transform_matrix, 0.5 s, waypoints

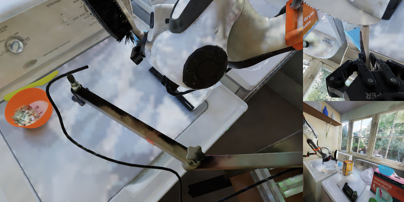R 468 -477 104, 8 -80 -59, 83 38 -41, 23. Camera 566 -62 533, -13 -44 -89, -96 28 0
matrix: -0.548 0.833 0.076 0.468 0.460 0.376 -0.805 -0.477 -0.699 -0.406 -0.589 0.104; gripper: 0.023

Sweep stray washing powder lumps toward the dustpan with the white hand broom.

matrix: -0.548 0.833 0.082 0.473 0.456 0.378 -0.806 -0.480 -0.702 -0.404 -0.587 0.105; gripper: 0.000
